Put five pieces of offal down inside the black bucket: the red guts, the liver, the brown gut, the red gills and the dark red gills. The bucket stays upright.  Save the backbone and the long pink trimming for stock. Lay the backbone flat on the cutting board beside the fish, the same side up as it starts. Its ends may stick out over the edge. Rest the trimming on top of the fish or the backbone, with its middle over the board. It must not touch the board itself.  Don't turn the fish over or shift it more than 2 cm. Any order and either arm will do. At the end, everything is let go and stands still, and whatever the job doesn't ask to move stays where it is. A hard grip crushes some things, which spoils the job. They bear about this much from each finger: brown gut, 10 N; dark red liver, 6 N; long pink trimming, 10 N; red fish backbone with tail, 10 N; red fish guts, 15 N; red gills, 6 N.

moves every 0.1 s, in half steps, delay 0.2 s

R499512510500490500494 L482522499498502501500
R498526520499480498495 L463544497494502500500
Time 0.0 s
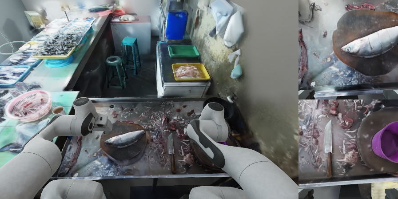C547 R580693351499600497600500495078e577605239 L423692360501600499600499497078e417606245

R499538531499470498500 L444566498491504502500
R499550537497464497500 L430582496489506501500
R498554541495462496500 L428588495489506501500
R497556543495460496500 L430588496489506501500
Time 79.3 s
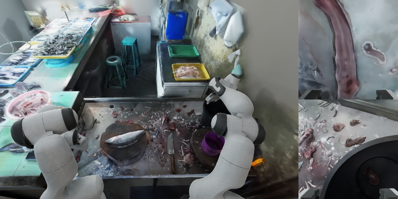C547 R631716442473596499587525543067e603636333 L361767360496595470599499483063e399619328

R418496440495522490500
R435492445494516492500
R431498446494518492500
R429504445497520491500
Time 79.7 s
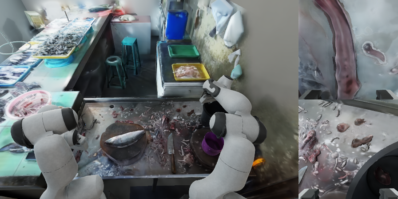C547 R620716439476597500590523537067e598629330 L361767360496595470599499483063e399619328

R422512445497522491500
R440510449496518493500
R441518447495518490500
R442528449495520490500
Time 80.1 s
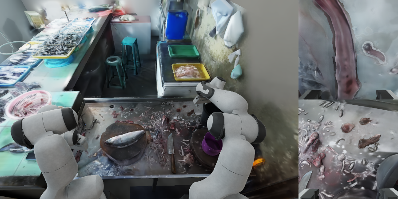C547 R609718436479598500593520531067e593625328 L361767360496595470599499483063e399619328

R436538449495524488500
R452528452497520491500
R456536453497518491500
R457542454497520491500
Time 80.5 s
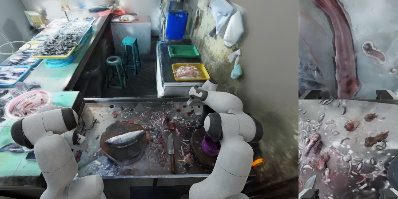C547 R598724434482598501596517524067e588623327 L361767360496595470599499483063e399619328

R455552455497522491500
R466540459498518493500
R465546462497518491500
R465554464497520491500
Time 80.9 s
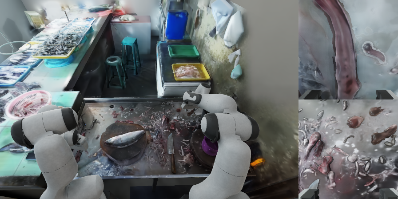C547 R590731432485599501597514518067e585623328 L361767360496595470599499483063e399619328

R460568467497522489500
R471556470497518491500
R469560470497518491500
R469562472497520491500
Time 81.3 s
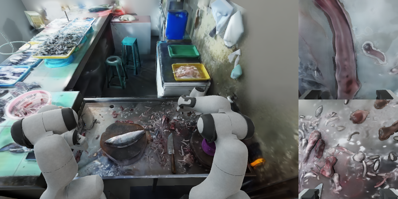C547 R582739430488599501599511511067e581625329 L361767360496595470599499483063e399619328

R462568472497522489500
R475554474498518491500
R470558474498518491500
R470562474497520489500
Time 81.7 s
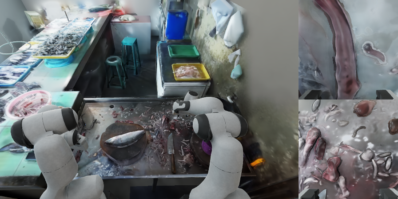C547 R575748428491600501600509505067e577628332 L361767360496595470599499483063e399619328

R468564474497522489500
R476554476497518489500
R480550477498516491500
R489542480498516491500
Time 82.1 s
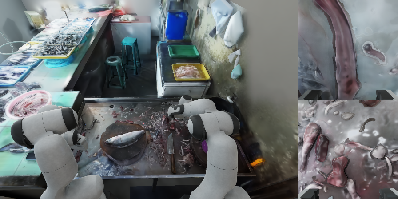C547 R567756426494600501600506498067e573631335 L361767360496595470599499483063e399619328

R494536484498516491500
R498530485498514491500
R500526487500512492500
R501522490500512494500
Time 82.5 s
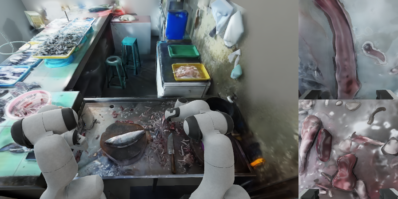C547 R563762425496600500600504494067e570634337 L361767360496595470599499483063e399619328

R505518491500512494500
R507518492500512494500
R506516493500510494500
R506518493500510494500
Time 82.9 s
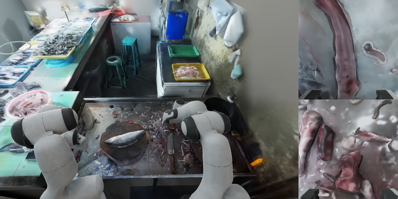C547 R561765424497600500600503492067e568636338 L361767360496595470599499483063e399619328

R508514494500510494500
R512508495500508494500
R516504496500508494500
R518502497499508496500
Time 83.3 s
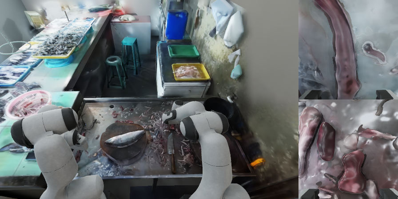C547 R559767423498600500600502491067e567637338 L361767360496595470599499483063e399619328

R518502495499508496500
R518502495499508496500
R514502494499506496500
R508502494
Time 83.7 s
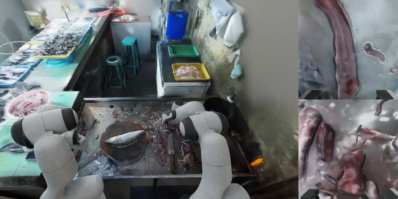C547 R560767424499600500599501489067e566637338 L361767360496595470599499483063e399619328

R502500494
R500500494
R500498494
R502498494
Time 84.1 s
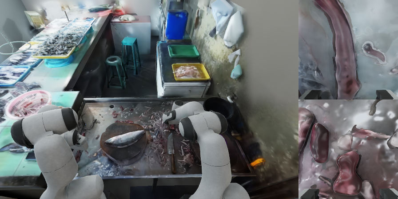C547 R561767424501600500599499487067e565637338 L361767360496595470599499483063e399619328

R501498496
R501498496
hold
hold
hold
R500496500
R500496500
R500496500
R500496500
R500496500
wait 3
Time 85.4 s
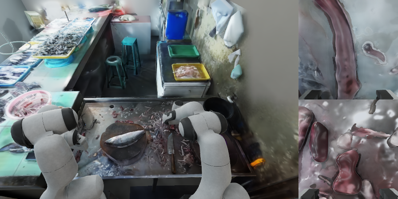C547 R561767423501600500599499487067e565637338 L361767360496595470599499483063e399619328

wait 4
L499504498
L499510496
L498516493
L497518491
L495520490
L492520491
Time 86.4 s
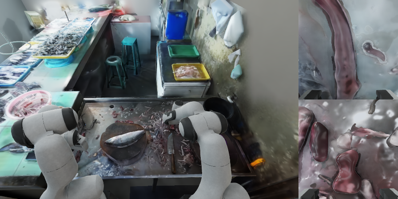C547 R562767423501600500599499487067e565637338 L361768359496595469599499483063e399620329

L492518491
L492518491
L492518491
L492520491
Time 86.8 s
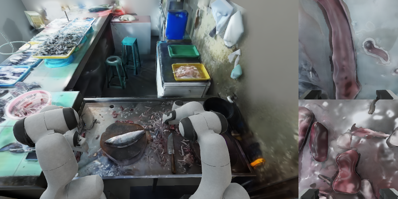C547 R562767423501600500599499487067e565637338 L361771358495595469599499483063e398622330

L490520491
L490520491
L490520491
L490518493
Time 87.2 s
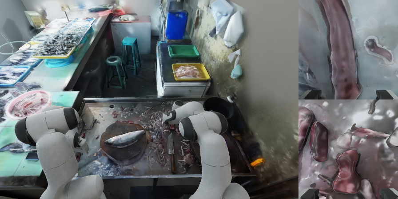C547 R562767423500600500599499487067e565637338 L361773357495595469599499483063e397623332

L491518495
L492520498
L492522498
L494520500
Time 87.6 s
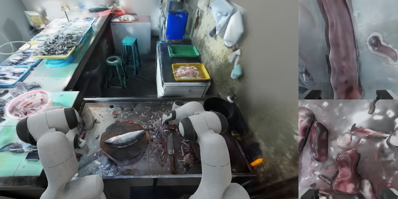C547 R562767423500600500599499487067e565637338 L360776356495595469599499483063e397625333

L494520500
L496518501
L496516501
L496516501
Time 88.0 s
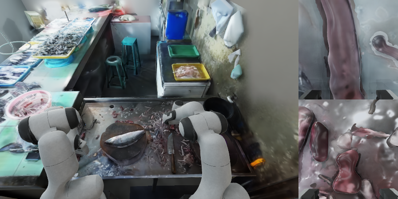C547 R562767423500600500599500487067e565637338 L360778356495595468599500483063e396627335

L498514501
L497512503
L497512503
L499512504
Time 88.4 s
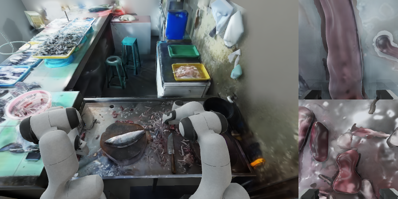C547 R562767423500600500599500487067e565637338 L360780355495595468598500483063e396628336

L499512502
L499512502
L499510502
L499510504
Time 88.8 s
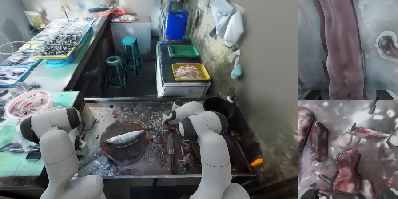C547 R562767423500600500599500487067e565637338 L360781355494595468598500482063e395629337

L501510504
L501512504
L501512502
L501512502
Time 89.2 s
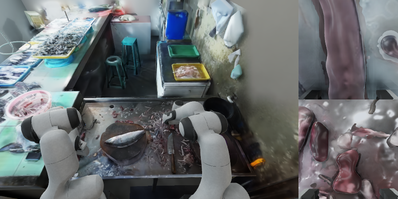C547 R562767423500600500599500487067e565637338 L360782355494595468598500482063e395630337

L500500500500500500500
hold
hold
hold
L500498500
L500496500
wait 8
R498518506
R498534512
R499550516
R500562521
R501564523
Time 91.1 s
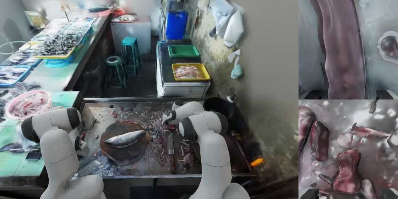C547 R561768423500600499599500487067e565638339 L360782355494595468598500482063e395630337

R501560523
R499552523
R498544520
R499538518
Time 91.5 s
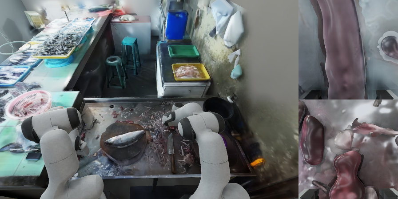C547 R562775424500600499599499487067e565642341 L360782355494595468598500482063e395630337

R499536516
R499532516
R499530516
R500528515
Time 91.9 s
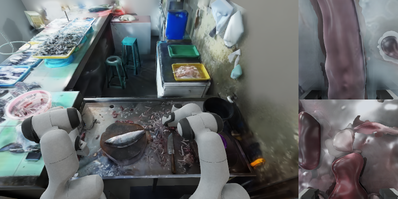C547 R562778424500600499599499487067e565645342 L360782355494595468598500482063e395630337

R498526514
R498524514 L500496500
R498524514 L500494500
R500522513 L500494500
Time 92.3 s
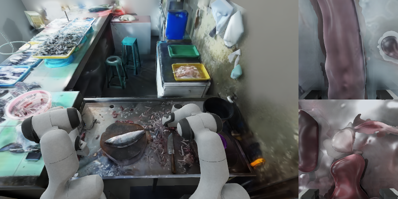C547 R562779424500600499599499487067e565646343 L360782355494595468598500482063e395630337

R500520513 L500494500
R500520513 L500494500
R500518513 L500494500
R498518512 L500494500
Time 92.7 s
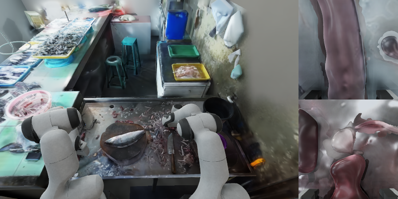C547 R562779424500600499599499487067e565647343 L360782355494595468598500482063e395630337

R499518510 L500494500
R500514508 L501496498
R500508506 L501496498
L501498496
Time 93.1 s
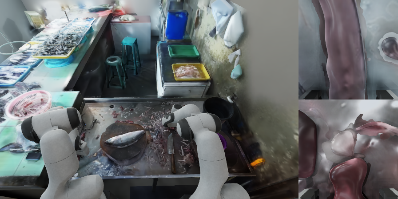C547 R561782425500600500599500487067e565648344 L359781356494595468598500483063e395630337

R499496502 L501498496
R500496500
R499496498
R499498496
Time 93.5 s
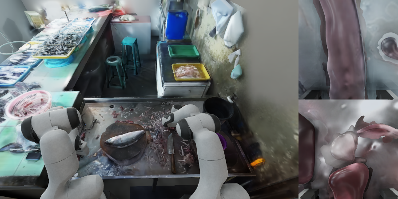C547 R562782426500600500599500487067e565649344 L359781356494595468598500483063e395629337

R499498496
R499498496
R501498496
R501498496
R501498496
R501498496
R501498496
R501498496
R501498496
R501498496
R501498496
R501498496
R501496498
R501496498
R501496498
R501496498500498500481
R501496498500498500481
R500496500500498500489
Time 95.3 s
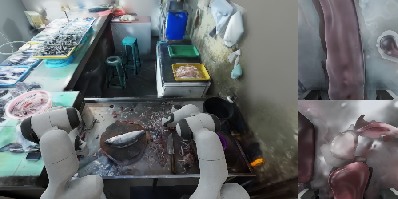C547 R561782426500600500599500487058e565649344 L360781355494595468598500483063e395629337

hold
hold
hold
hold
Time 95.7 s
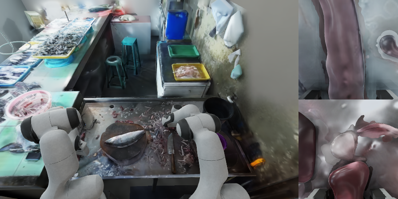C547 R561782426500600500599500488045e565649344 L360781355494595468598500482063e395629337

R502470499
R504440499
R502442499
R513426498499498502500
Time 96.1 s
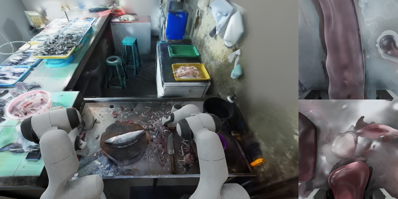C547 R562780426500600500599500488045e566647343 L360781355494595468598500482063e395629337

R522420496499496502500
R530412497498494501500
R525430495498494501500
R533432495497490503500
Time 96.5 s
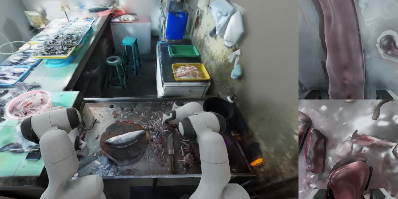C547 R564768427499600501599501489045e567640340 L360781355494595468598500482063e395629337

R539434497499486504500
R549430498500484506500
R540444499498488506500
R542440500498486506500
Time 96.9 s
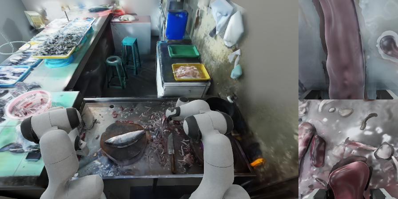C547 R569758428496600502600504495045e572634336 L360781355494595468598500482063e395629337

R544438501498484506500
R548432502500482508500
R537446501500488506500
R541442502500488508500
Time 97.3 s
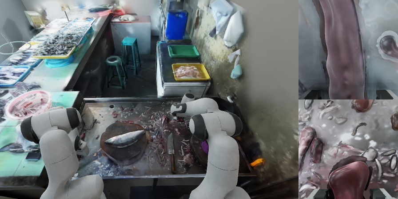C547 R577749429493600501600507503045e577629333 L360781355494595468598500482063e395629337

R543440503500486508500
R546432506499484510500
R538446507500488508500
R539442510500488508500
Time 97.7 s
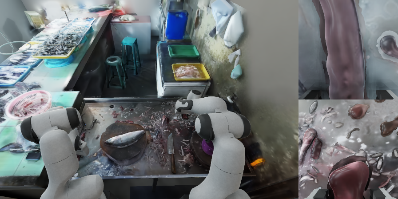C547 R584740429490599501599510510045e581625329 L360781355494595468598500482063e395629337

R542440515500486508500
R547432518501484511500
R538444518500488508500
R547446518502488509500
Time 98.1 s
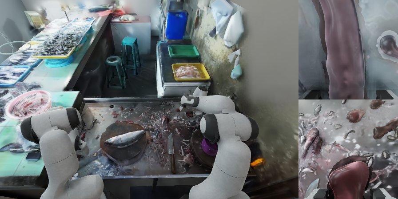C547 R591731429487599501598513518045e585621326 L360781355494595468598500482063e395629337

R552448520501486511500
R560446522500482513500
R548458521499486510500
R558462524500486508500
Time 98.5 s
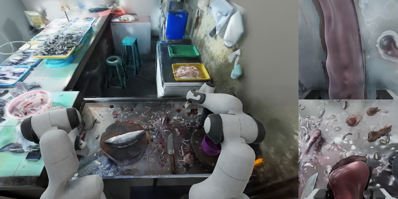C547 R600722429483599501595516525045e588620323 L360781355494595468598500482063e395629337

R561468527501486511500
R573468528501484511500
R560478529501488511500
R567490533501486511500
